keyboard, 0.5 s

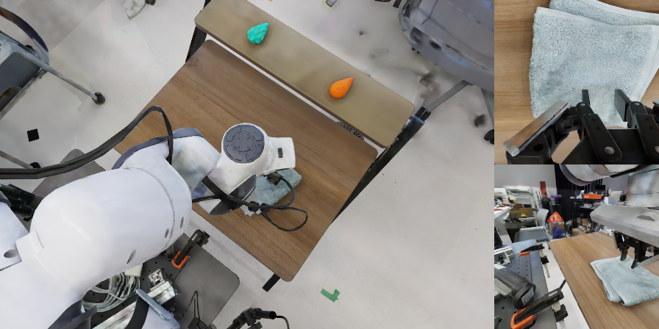R 35 882 247, 11 98 15, -76 -1 65, 35. Camera 948, 0 96 28, 100 0 0

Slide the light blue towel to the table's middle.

> a6 f10 s5
